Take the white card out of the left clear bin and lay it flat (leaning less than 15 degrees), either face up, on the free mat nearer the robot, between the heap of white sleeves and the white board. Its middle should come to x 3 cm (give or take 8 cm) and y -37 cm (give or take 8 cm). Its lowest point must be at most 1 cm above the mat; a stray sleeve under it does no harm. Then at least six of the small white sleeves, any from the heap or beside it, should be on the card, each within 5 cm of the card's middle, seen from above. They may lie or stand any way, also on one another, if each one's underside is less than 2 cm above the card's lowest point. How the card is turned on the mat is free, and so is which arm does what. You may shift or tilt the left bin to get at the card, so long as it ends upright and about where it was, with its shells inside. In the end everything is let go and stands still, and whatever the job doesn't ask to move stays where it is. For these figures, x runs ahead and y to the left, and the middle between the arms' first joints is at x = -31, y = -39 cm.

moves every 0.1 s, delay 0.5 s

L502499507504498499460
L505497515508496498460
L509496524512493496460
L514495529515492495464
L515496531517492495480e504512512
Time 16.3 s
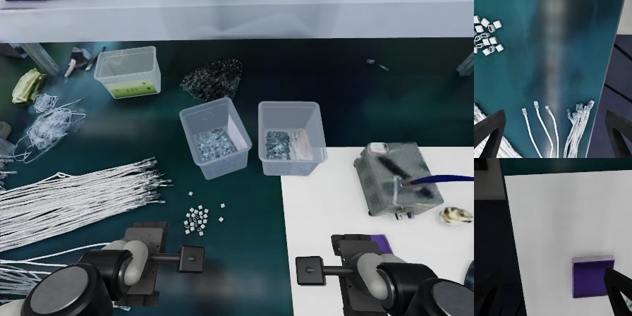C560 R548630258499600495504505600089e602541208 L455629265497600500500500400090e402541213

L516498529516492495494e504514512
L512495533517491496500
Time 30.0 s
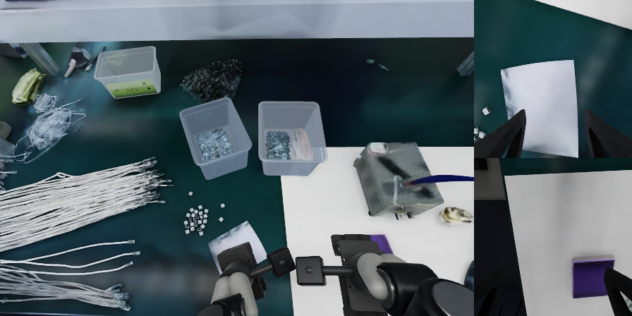C560 R548630258499600495504505600089e602541208 L502650272521590539536530412053e425603215

L465502520492497505500
L467503518492498504500
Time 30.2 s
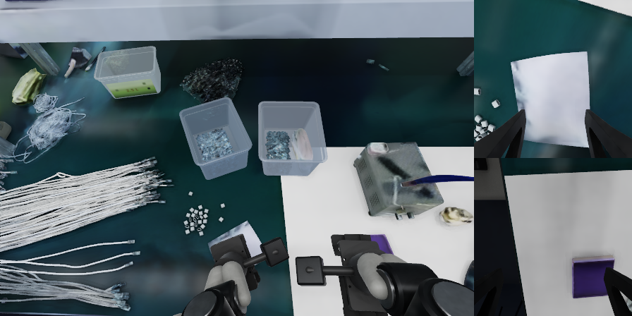C560 R548630258499600495504505600089e602541208 L498649274519592534537525410053e423599218

L466503518491498503500
L465502519491497504500
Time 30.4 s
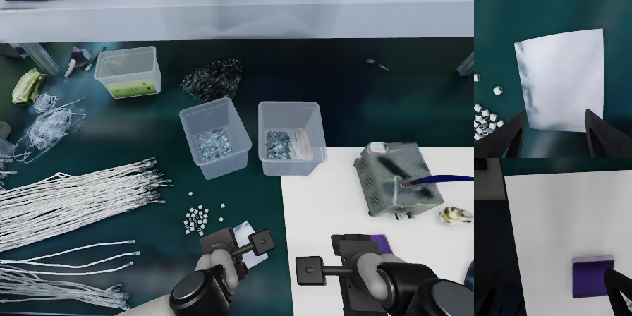C560 R548630258499600495504505600089e602541208 L491650276516595527537520409053e420594221

L467501518492497504500
L473501516493498503500
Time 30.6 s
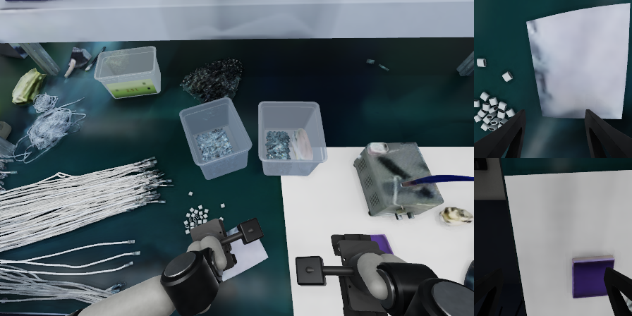C560 R548630258499600495504505600089e602541208 L485651280512597522537516409053e418589224

L477502511493499502500e501478511
L482503508494499502500e502481510
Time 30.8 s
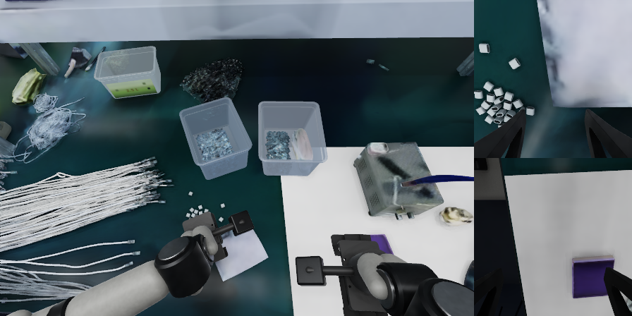C560 R548630258499600495504505600089e602541208 L479653283509598516537512408053e417585226

L488500507496499501500
L494503505
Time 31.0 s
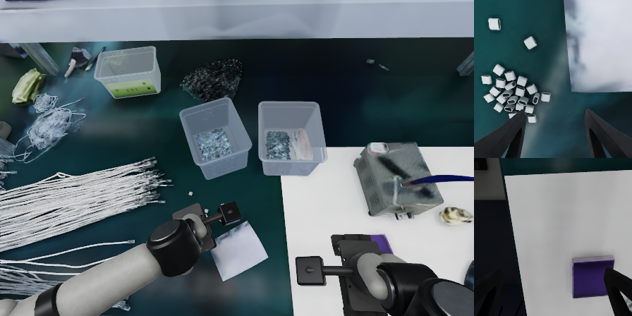C560 R548630258499600495504505600089e602541208 L472653287505599511539508408053e416580229

L499508501
L499510500
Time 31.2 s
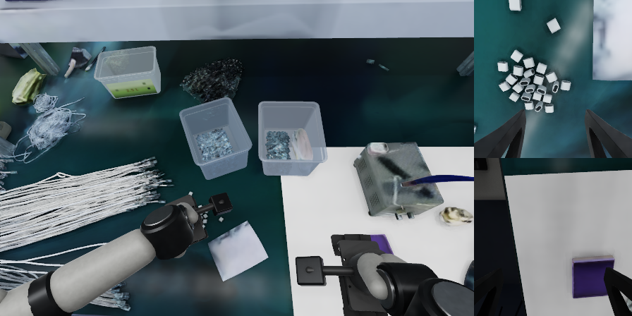C560 R548630258499600495504505600089e602541208 L466654290503600506540505409053e416576231

L499510499
L499507500499500500500
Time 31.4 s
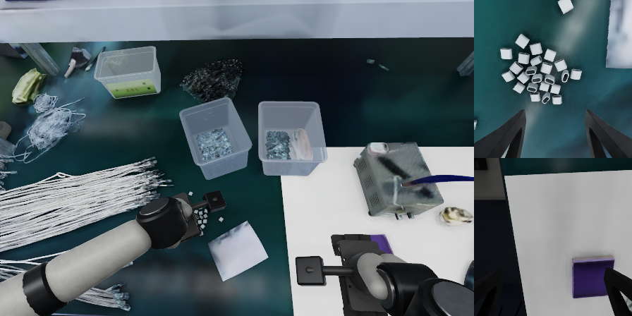C560 R548630258499600495504505600089e602541208 L462654292500600503541503409053e416573232

L499506502
L499506502
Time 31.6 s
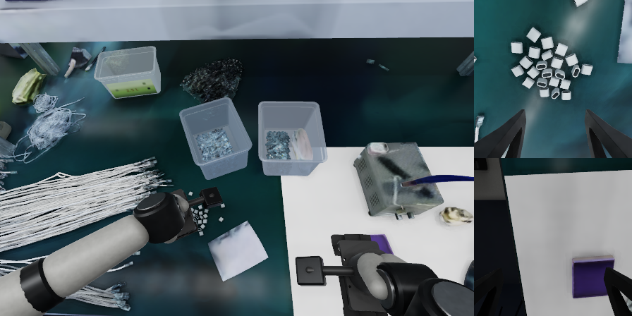C560 R548630258499600495504505600089e602541208 L461655293500600503541503409053e416572233

L499507501499500500500
L499505500
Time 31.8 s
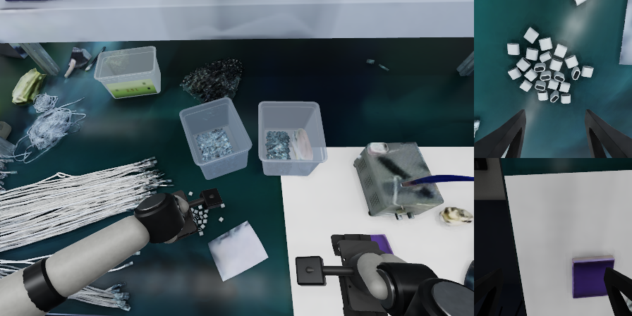C560 R548630258499600495504505600089e602541208 L461657293500600502541501409053e417573233

L500503501
L500501500
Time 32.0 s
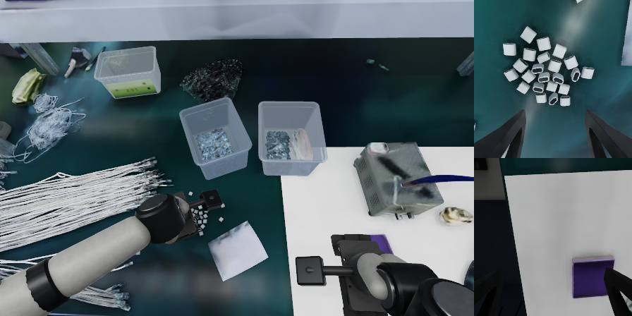C560 R548630258499600495504505600089e602541208 L460658293500600501541501409053e417573233

hold
hold
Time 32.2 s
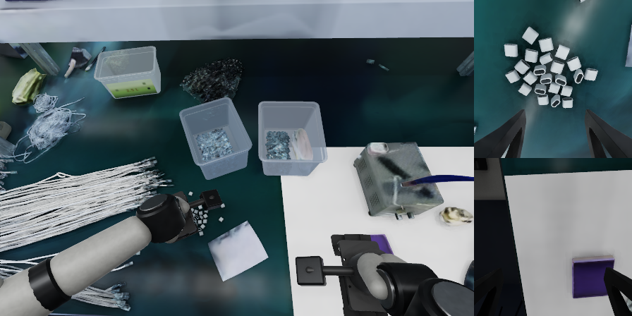C560 R548630258499600495504505600089e602541208 L460659293500600501541501409053e417574233

L500507499499498499495
L500513497499496500495
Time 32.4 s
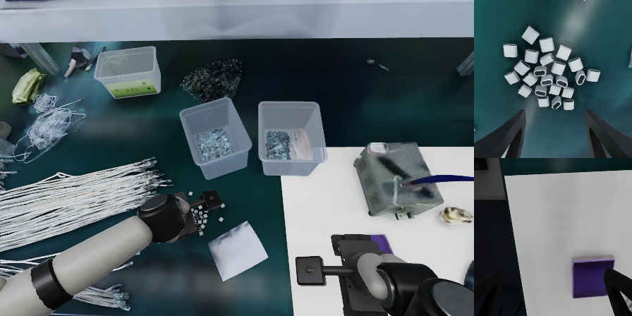C560 R548630258499600495504505600089e602541208 L460659293499600501541501409053e418574233

L500514497499496500495
L500508501
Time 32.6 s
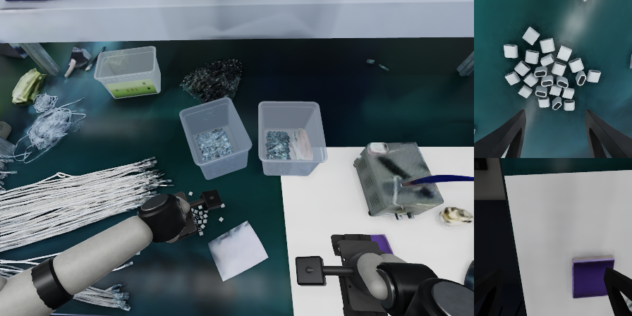C560 R548630258499600495504505600089e602541208 L460660293500600501541501409053e418574233

L500504502
L499502502
L499500503501500500495
